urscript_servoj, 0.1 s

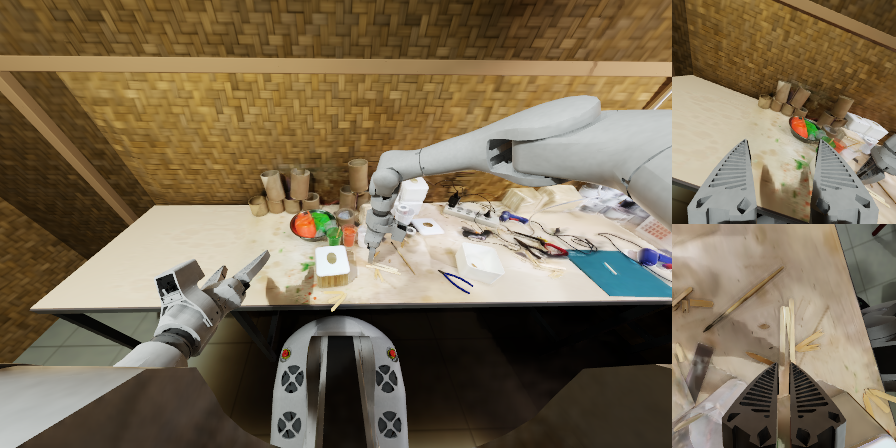R joints 23 -23 -121 -80 -111 58 -26, 376 -127 29, 0 0 -100, -94 35 0, 19. L joints 141 -18 -10 -166 -17 32 -10, 211 265 221, 92 1 -39, 15 -94 32, 119. Base. Camera -107 22 637, 75 -1 -66, 0 -100 1
servoj([0.4027, -0.3971, -2.1080, -1.3977, -1.9380, 1.0086, -0.4529]) # right
rq_move(215) # right
servoj([2.4604, -0.3147, -0.1667, -2.9059, -0.3036, 0.5554, -0.1778]) # left
rq_move(2) # left
set_base([0.000, 0.000, 0.0000])

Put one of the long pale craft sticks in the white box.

servoj([0.3990, -0.4075, -2.1080, -1.3903, -1.9387, 1.0048, -0.4572]) # right
rq_move(203) # right
set_base([0.000, 0.000, -0.0003])
